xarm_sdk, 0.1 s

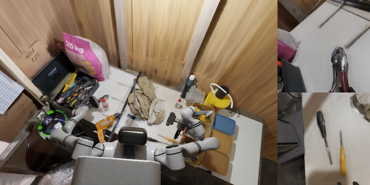R 209 -317 134, -16 5 -99, 91 -37 -17, 27. L 484 342 37, 68 -18 -71, -66 -58 -48, 14. Camera -180 -49 1373, 51 3 -86, 8 -100 2
right.set_servo_cartesian([208.8, -317.3, 133.6, -170.2, 0.8, 68.3])
right.set_gripper_position(355)
left.set_servo_cartesian([484.2, 341.7, 36.9, -146.0, -30.5, -67.8])
left.set_gripper_position(189)

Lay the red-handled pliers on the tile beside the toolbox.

right.set_servo_cartesian([208.7, -317.2, 133.4, -170.2, 0.8, 68.3])
right.set_gripper_position(364)
left.set_servo_cartesian([484.2, 339.7, 33.1, -146.1, -30.6, -67.9])
left.set_gripper_position(0)
